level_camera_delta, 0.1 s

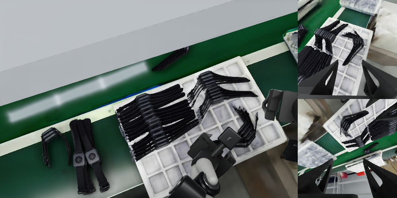R 321 616 191, -3 94 34, -98 -9 16, 82. L 199 764 126, 51 69 52, 72 -1 -70, 64. Camera 891, 0 94 33, 100 0 0

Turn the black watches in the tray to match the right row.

R504524499493511501499 L467486494500501501501
